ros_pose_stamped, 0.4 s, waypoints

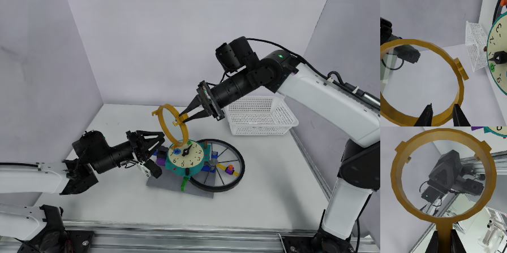R 198 22 373, -17 84 -52, -57 -52 -64, 14. L 226 102 263, 52 -85 6, 19 5 -98, 18. Camera -174 11 666, 75 0 -66, 2 -100 2
right_pose: {position: {x: 0.1981, y: 0.0224, z: 0.3727}, orientation: {x: -0.843, y: 0.223, z: 0.218, w: 0.438}}
right_gripper: {position: 0.0140}
left_pose: {position: {x: 0.2264, y: 0.1018, z: 0.2630}, orientation: {x: -0.122, y: 0.674, z: -0.680, w: 0.262}}
left_gripper: {position: 0.0183}

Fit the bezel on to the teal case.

right_pose: {position: {x: 0.1971, y: 0.0223, z: 0.3746}, orientation: {x: -0.841, y: 0.225, z: 0.223, w: 0.439}}
right_gripper: {position: 0.0000}
left_pose: {position: {x: 0.2196, y: 0.1137, z: 0.2413}, orientation: {x: -0.126, y: 0.695, z: -0.663, w: 0.247}}
left_gripper: {position: 0.0188}
